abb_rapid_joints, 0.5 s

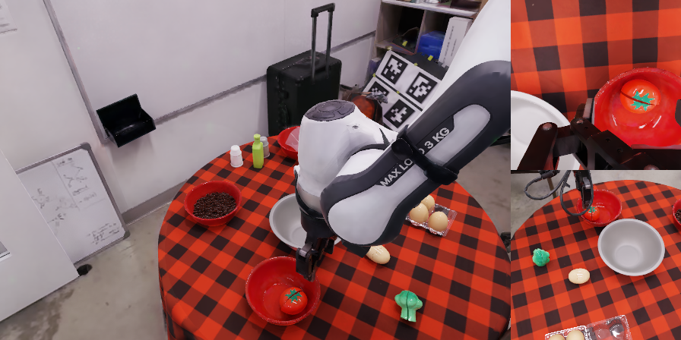R joints 16 29 -1 -125 2 152 3, 531 142 143, -3 1 -100, -17 99 2, 73. Camera 292 494 718, 59 -51 -62, -68 -73 -5
MoveAbsJ [15.6,28.6,-1.4,-124.9,1.8,151.9,2.8], vmax, fine, tool0;
g_MoveTo 72.5;

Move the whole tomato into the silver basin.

MoveAbsJ [18.2,36.3,-1.9,-118.1,1.5,153.6,6.1], vmax, fine, tool0;
